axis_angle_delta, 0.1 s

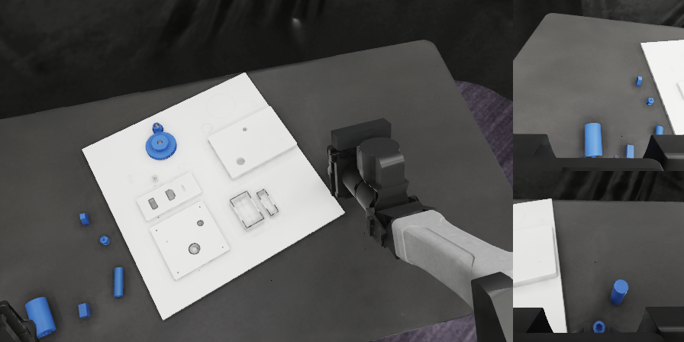R 446 -261 23, 81 -2 -58, -2 -100 0, 29. L 297 303 133, 76 11 -64, 14 -99 0, 32. Camera 159 -2 780, 40 -13 -91, -29 -96 1

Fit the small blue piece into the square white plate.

right position: 0.5 -0.2 0.6; rotation: -0.03 -0.91 -0.42 1.2; gripper: 3.0
left position: 0.0 0.0 0.0
